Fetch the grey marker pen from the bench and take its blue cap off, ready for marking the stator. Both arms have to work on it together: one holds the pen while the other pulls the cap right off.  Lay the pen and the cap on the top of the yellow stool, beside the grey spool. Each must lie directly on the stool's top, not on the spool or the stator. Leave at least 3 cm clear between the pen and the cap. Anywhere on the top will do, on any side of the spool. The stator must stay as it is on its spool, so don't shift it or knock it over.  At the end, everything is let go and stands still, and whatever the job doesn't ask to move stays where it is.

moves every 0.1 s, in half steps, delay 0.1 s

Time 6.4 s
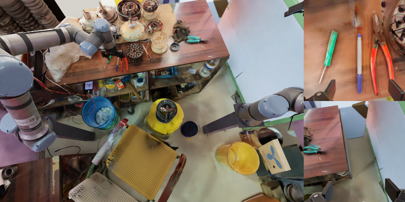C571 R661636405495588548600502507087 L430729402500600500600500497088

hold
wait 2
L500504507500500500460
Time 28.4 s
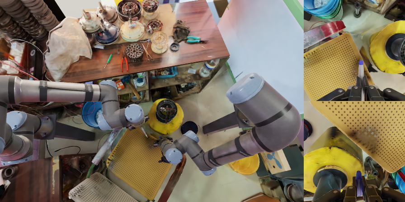C571 R513771271483592534403490477011 L478730287499600500584501555007

R657654620498558521490
R627618599498548518490
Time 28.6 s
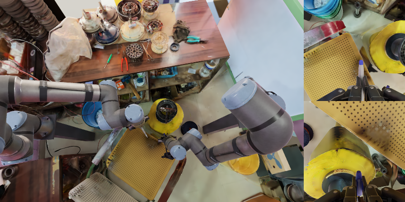C571 R521781277483592536402486488011 L478730287499600500584501555007

R645610614499552520490
R652592623500554522490
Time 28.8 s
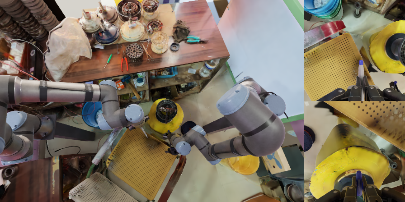C571 R530789283483591537402482499011 L478730287499600500584501555007

R659580630499556523490
R654562629499554523490
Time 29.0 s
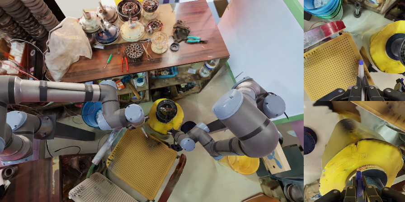C571 R538795290483591539403478510011 L478730287499600500584501555007

R633542614499546520490
R601524586499534516490
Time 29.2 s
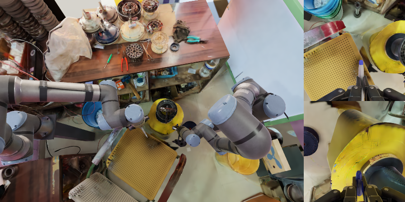C571 R548799298484590540406474521011 L478730287499600500584501555007

R566512556500522510490
R538506534500512507490
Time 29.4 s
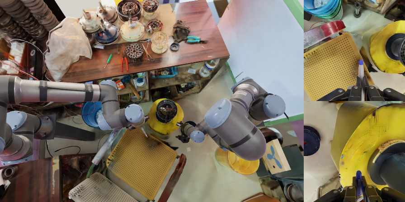C571 R554801304484590542409470529011 L478730287499600500584501555007

R520504518500506503490
R510502510
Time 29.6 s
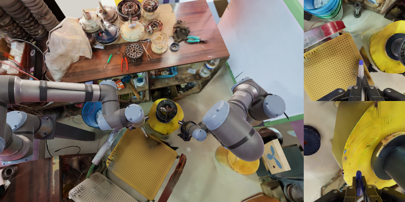C571 R557801306484589542410469531011 L478730287499600500584501555007

R505502504
R502502503
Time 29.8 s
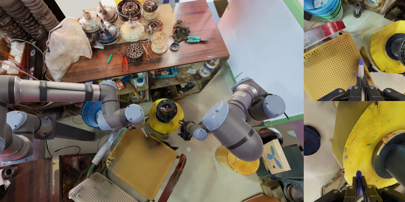C571 R558801307484589542411469532011 L478730287499600500584501555007

L507510500502496499493
L526538506506490498493
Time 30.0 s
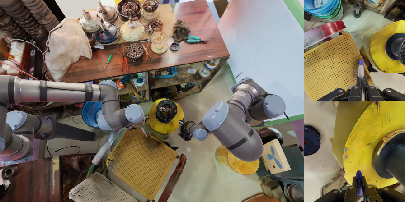C571 R558801307484589542411469532011 L478730287499600500584501555007

L554582514513478494493
L583632520520468491493
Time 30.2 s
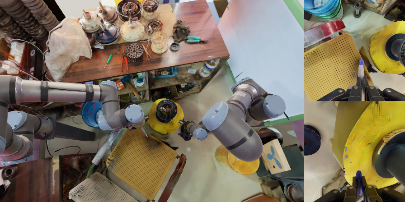C571 R558802307484589542411469532011 L479732287499600501583500556007

L605682524527456486493
L614726523531446481493
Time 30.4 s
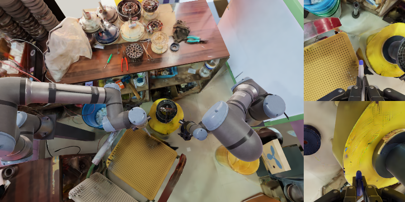C571 R558802307484589542411469532011 L483739288501600504579497561007

L590686518526456484493
L584708512525450480493
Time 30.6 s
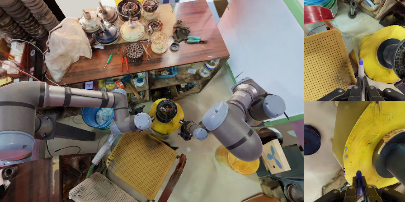C571 R558802307484589542411469532011 L490751290503599511572490568007

L572720509526448477493
L562738505528444473493
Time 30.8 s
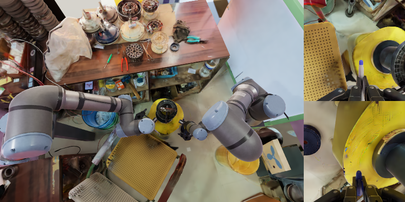C571 R558802307484589542411469532011 L495763291506598517565484574007

L549738500527446472493
L532712497522452472493
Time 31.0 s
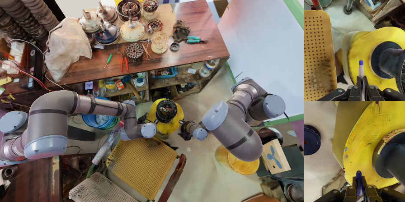C571 R558802307484589542411469532011 L499777291508597523555476580007

L519664496516462477493
L509610496510476483493
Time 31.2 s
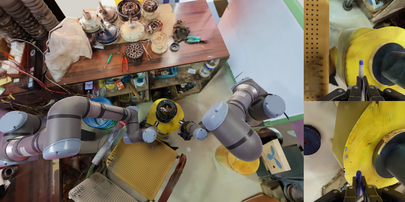C571 R558802307484589542411469532011 L502791291511595529545469584007

L503564498506486491493
L502534499504492495493
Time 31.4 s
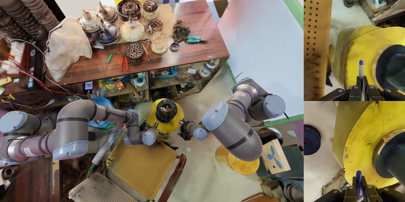C571 R558802307484589542411469532011 L502798291513594532538465586007

L502516499
L502508499
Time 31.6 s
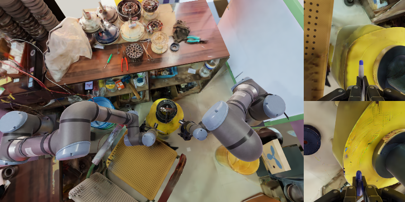C571 R558802307484589542411469532011 L502801291513593533536464586007

hold
hold
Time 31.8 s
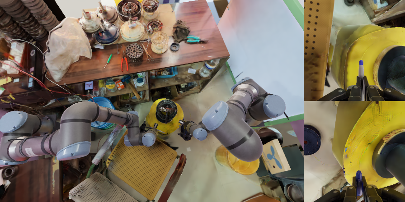C571 R558802307484589542411469532011 L502801291513593533536464586007

hold
hold
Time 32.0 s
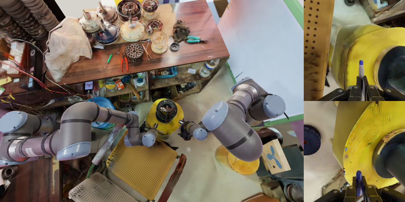C571 R558802307484589542411469532011 L502802291514593534535464586007

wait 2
R499508506 L501508504
R497518509 L504518509
R496526515 L505528514
R497534519 L505534518
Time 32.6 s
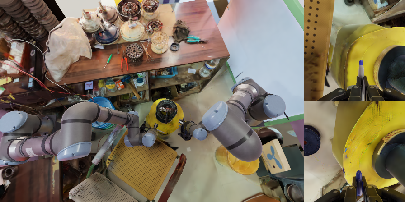C571 R558802307484589542411469532011 L503802291514593534535464586007

R495538521 L505538518
R495538521 L505538518
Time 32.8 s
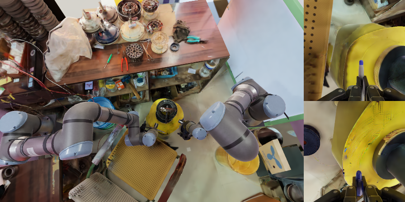C571 R558804308484589542411469532011 L503804292514593534535464586007

R496540522 L505540518
R496538522 L507540520
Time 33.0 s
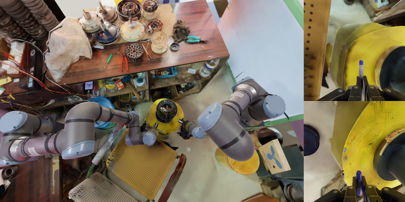C571 R557806309484589542411469532011 L503807293514593534535464586007

R495530518 L506532515
R497530517 L505530514
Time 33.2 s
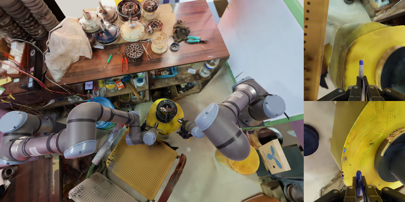C571 R557808310484589542411469532011 L504809294514593534535464586007

R496528515 L505528514
R496526515 L504526512
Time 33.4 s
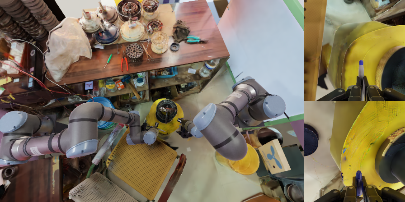C571 R557810311484589542411469532011 L504811294514593534535464586007

R496526515 L504524512
R498524514 L504524512
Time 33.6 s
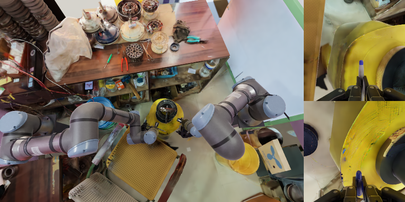C571 R556812312484589542411469532011 L504812295514593534535464586007

R498522514 L504522512
R499520513 L504520512
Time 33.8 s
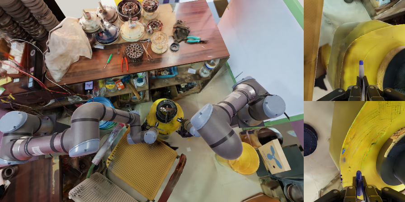C571 R556813313484589542411469532011 L504814296514593534535464586007

R498520511 L502518510
R498518511 L502518510
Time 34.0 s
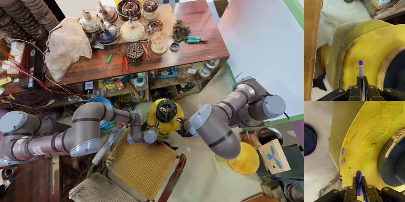C571 R556814314484589542411469532011 L505815296514593534535464586007

R500518510 L503516508
R499516508 L503514508
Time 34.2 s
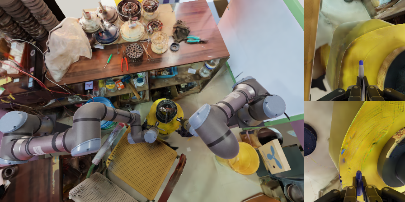C571 R556815314484589542411469532011 L505816297514593534535464586007

R499514508 L503514508
R499512508 L502512506
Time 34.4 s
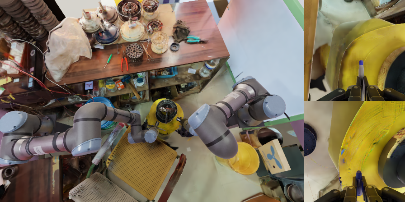C571 R556816315484589542411469532011 L505817297514593534535464586007

R500512507 L502510506
R500510507 L502510506
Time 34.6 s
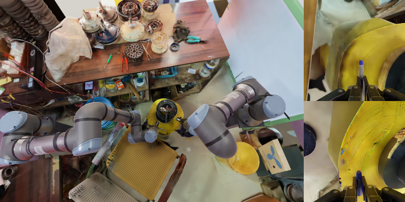C571 R555817315484589542411469532011 L505818297514593534535464586007

R499510506 L500508507
R499510506 L500508507
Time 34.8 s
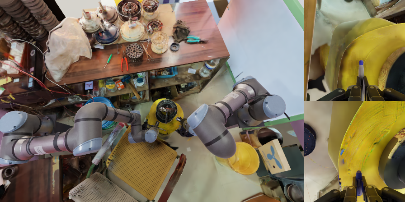C571 R555817315484589542411469532011 L505818298514593534535464586007

R499510506 L499508506
R499510506 L501508504
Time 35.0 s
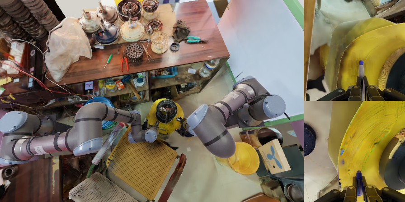C571 R555818315484589542411469532011 L505819298514593534535464586007

R500510507 L501508504
R500508507 L501508504
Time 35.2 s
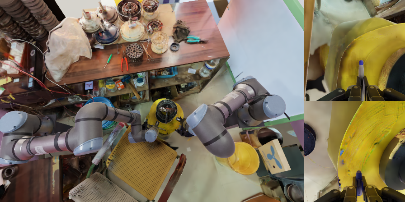C571 R555818316484589542411469532011 L505819298514593534535464586007

R500508507 L502508506
R501508504 L502508506
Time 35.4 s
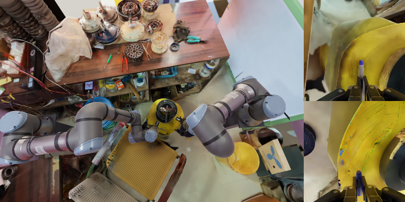C571 R555818316484589542411469532011 L505819298514593534535464586007

R501510504 L502508506
R501508504 L501508504
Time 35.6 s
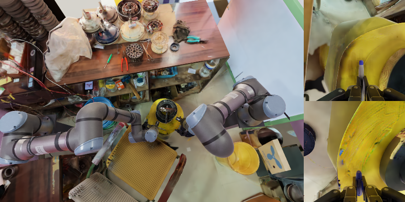C571 R555819316484589542411469532011 L506820298514593534535464586007

R501506504 L501506504
R501504504 L500504503
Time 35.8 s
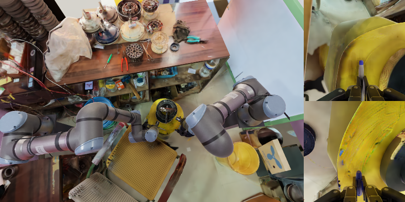C571 R555819316484589542411469532011 L506820299514593534535464586007

R500504503
R501502502
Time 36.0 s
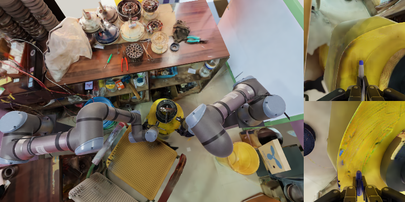C571 R555819316484589542411469532011 L506821299514593534535464586007

hold
R501502502502500499514 L500500503500500500514
R501500502502500499511 L498500501500500500514
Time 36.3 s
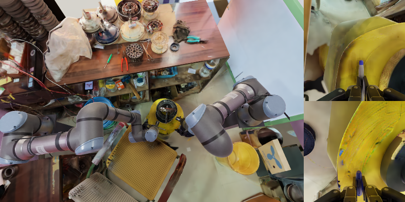C571 R555820317484589542411469532011 L506821299514593534535464586007

R500500500500500500511 L500498500500500500514
R502498499500500500511 L500498500500500500514
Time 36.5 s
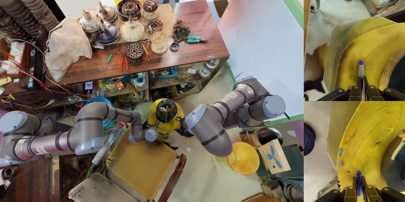C571 R555820317484589542411469532016 L506821299514593534535464586011

R502490496 L498490497500500500506
R503482491 L497482492
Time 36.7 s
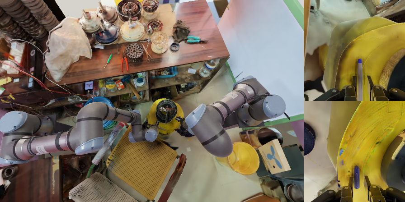C571 R555820317484589542411469532022 L506821299514593534535464586021

R505474487500500500511 L496472491500500500513
R506468484500500500511 L498464487500500500513
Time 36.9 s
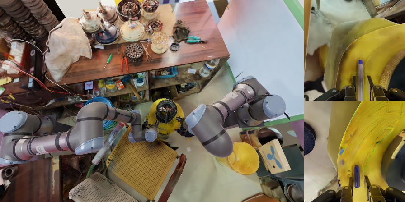C571 R555819317484589542411469532022 L505820299513593534535464586021

R505464482500500500511 L497460485500500500513
R506462481500500500511 L497458485500500500513
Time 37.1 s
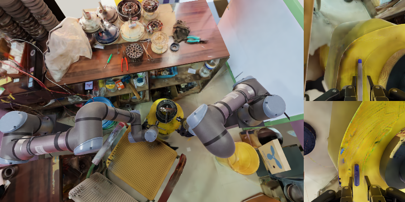C571 R556817316484589542411469532028 L505819298513593534535464586026

R506462481 L497458485
R506462481 L496456483
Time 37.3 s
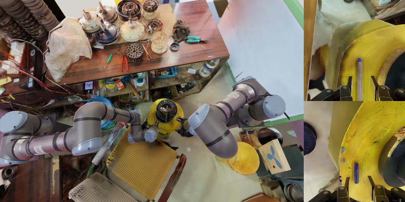C571 R556815315484589542411469532033 L505816298513593533536464586034

R506462481 L496456483
R506460481 L497456482
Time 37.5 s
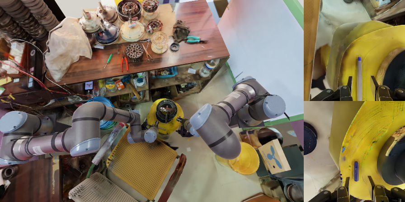C571 R556813314484589543411469532033 L504814297513593533536464586034

R508460480 L497456482
R508460480 L497456482
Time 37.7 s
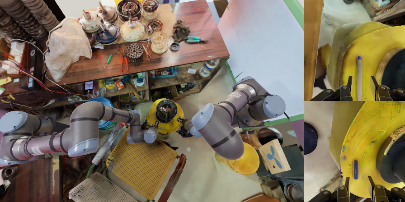C571 R557811313484589543411469532033 L504812296513593533536464586034

R508460480 L496456483
R508460480 L496456483
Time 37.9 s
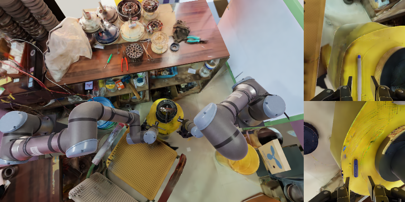C571 R557808312484589543411469532033 L504809295513593533536464586034

R506470484 L496466488
R504480488 L499476491
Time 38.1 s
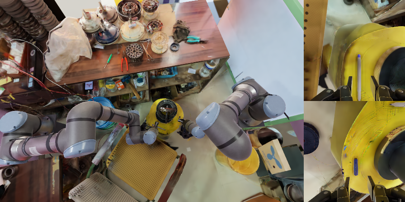C571 R558806311484589543411469532033 L503807294513593533536464586034

R501488492 L501484494
R501492494 L502490496
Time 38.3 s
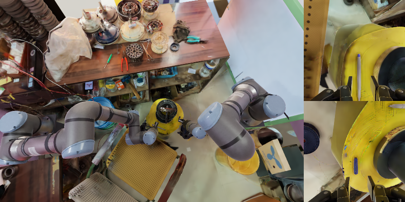C571 R558805310484589543411469532033 L503806294513593533536464586034

R500496497 L502492496
L503494498
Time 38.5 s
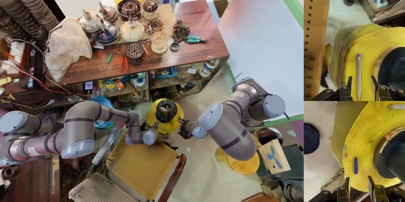C571 R558804310484589543411469532033 L503805293513593533536464586034

L502494499
L502496499
